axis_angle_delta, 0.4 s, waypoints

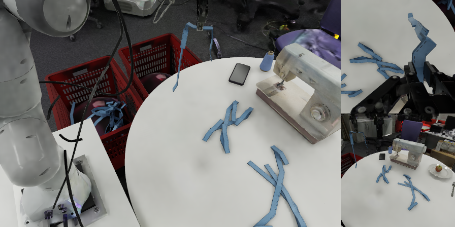R 606 181 405, 1 2 -100, 50 86 2, 19. Camera 144 -432 843, 31 55 -77, 87 -49 0

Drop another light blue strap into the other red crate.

position: 1.3 0.8 0.6; rotation: -0.48 0.15 -0.87 1.9; gripper: 0.0
